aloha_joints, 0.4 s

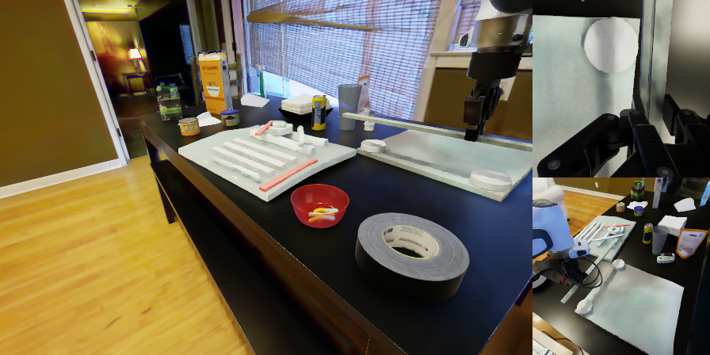R joints -9 -2 -20 -159 -5 156 -23, 330 -182 140, -4 -1 -100, 2 100 -1, 22. Camera 180 503 337, 71 -53 -46, -62 -78 -6
[-0.163, -0.027, -0.347, -2.767, -0.093, 2.719, -0.401, 0.25]

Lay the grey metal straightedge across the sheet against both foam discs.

[-0.240, 0.089, -0.414, -2.653, 0.048, 2.723, -0.626, 0.00]
